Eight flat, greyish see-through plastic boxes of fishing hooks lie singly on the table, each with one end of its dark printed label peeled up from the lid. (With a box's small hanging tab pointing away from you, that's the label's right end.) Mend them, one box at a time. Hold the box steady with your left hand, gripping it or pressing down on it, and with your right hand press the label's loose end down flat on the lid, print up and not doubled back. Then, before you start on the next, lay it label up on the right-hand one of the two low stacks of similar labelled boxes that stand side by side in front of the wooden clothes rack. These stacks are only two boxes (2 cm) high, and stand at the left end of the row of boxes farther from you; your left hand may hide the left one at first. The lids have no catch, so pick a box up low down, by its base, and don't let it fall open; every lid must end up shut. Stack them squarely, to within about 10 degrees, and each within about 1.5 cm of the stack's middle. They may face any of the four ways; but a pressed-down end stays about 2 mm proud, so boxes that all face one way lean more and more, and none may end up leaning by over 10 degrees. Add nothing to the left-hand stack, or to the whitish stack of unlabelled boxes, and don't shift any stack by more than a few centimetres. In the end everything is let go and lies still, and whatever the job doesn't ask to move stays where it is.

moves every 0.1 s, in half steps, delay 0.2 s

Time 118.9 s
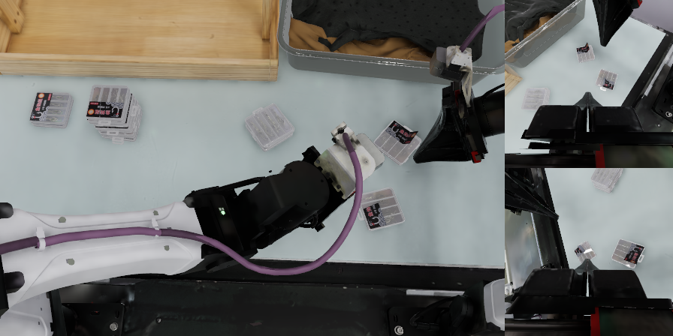C568 R560650314420559500531542585000 L532648303574542553557503418000

R473524464 L565510469509524495500
R471524465 L566516467511526496500
R465536450 L575524469511528496500
R465540450498502502500 L578534465511530496500
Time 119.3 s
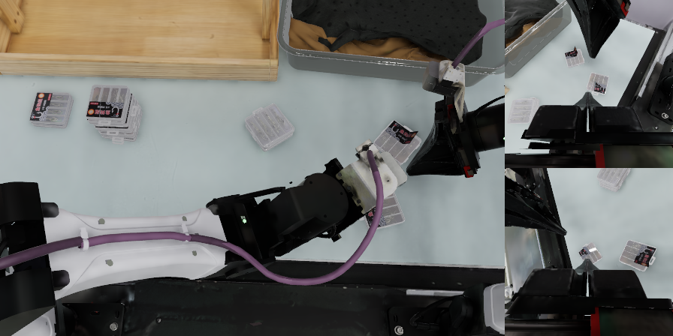C568 R557651308419559500531542585000 L541651299578540547550504414000

R476534470 L556522474509524495500
R483540481 L543522480509520495500
R487544492 L532520487509516493500
R488546488 L532520489509516493500
